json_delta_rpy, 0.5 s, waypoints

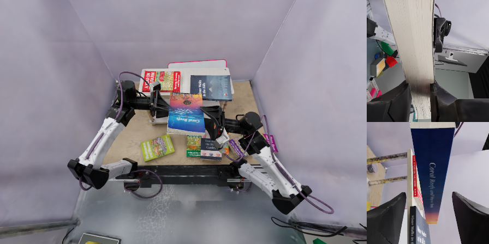R 163 -75 411, 12 99 8, 11 -10 99, 64. L 175 50 424, 1 -99 -10, 11 -10 99, 23. Camera -176 -3 952, 49 1 -87, 0 -100 -1

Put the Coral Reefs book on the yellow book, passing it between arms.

{"right": {"position": {"x": 3.6, "y": -0.4, "z": 4.6}, "rotation": {"roll": 0.5, "pitch": -1.1, "yaw": -1.3}, "grip": 0.50}, "left": {"rotation": {"roll": 0.0, "pitch": -0.1, "yaw": 0.1}, "grip": 0.00}}
